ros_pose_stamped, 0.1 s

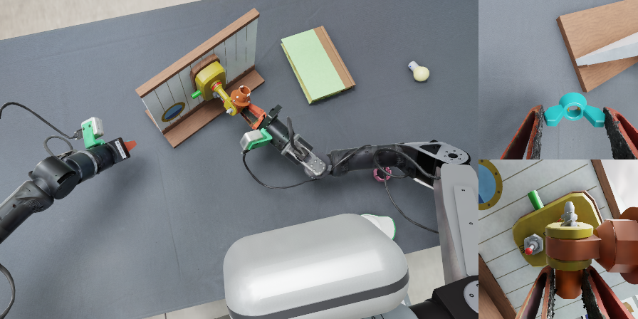R 520 -36 174, 81 58 9, 18 -39 91, 18. L 503 271 128, 43 -42 -80, -2 -89 45, 43. Camera 164 69 1029, 26 -7 -96, -25 -97 0
right_pose: {position: {x: 0.5203, y: -0.0364, z: 0.1743}, orientation: {x: 0.431, y: 0.520, z: 0.713, w: 0.191}}
right_gripper: {position: 0.0175}
left_pose: {position: {x: 0.5028, y: 0.2708, z: 0.1282}, orientation: {x: 0.948, y: 0.040, z: 0.218, w: 0.229}}
left_gripper: {position: 0.0428}

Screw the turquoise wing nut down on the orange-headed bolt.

right_pose: {position: {x: 0.5205, y: -0.0367, z: 0.1743}, orientation: {x: 0.431, y: 0.520, z: 0.713, w: 0.191}}
right_gripper: {position: 0.0000}
left_pose: {position: {x: 0.5025, y: 0.2296, z: 0.1459}, orientation: {x: 0.925, y: 0.123, z: 0.200, w: 0.299}}
left_gripper: {position: 0.0221}
